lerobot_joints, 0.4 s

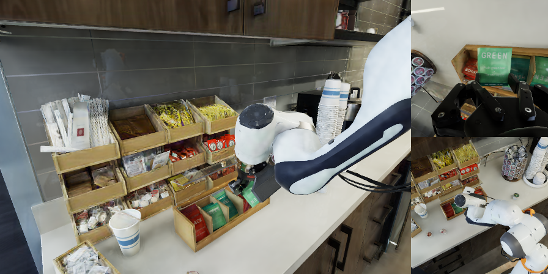R joints 19 4 -7 -128 -51 145 50, 607 56 138, 42 -37 -83, 9 92 -37, 61. Camera 153 505 524, 80 -51 -32, -55 -83 -4
{"j1.pos": 18.6, "j2.pos": 3.9, "j3.pos": -7.4, "j4.pos": -127.9, "j5.pos": -50.6, "j6.pos": 144.6, "j7.pos": 50.1, "grip.pos": 68}

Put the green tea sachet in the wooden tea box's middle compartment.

{"j1.pos": 20.5, "j2.pos": 2.6, "j3.pos": -6.8, "j4.pos": -129.5, "j5.pos": -64.4, "j6.pos": 145.7, "j7.pos": 70.8, "grip.pos": 23}
